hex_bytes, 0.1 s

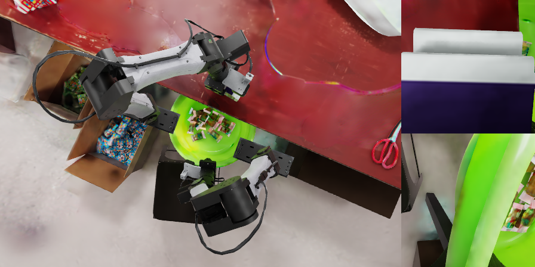R 7 967 -94, 6 90 43, 9 -44 90, 15. L 69 769 188, 31 94 -15, -49 2 -87, 61. Camera 865, -2 100 3, 100 2 0

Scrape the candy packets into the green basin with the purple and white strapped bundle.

800800800800800800FFF73F6D07DF81E7F9790780
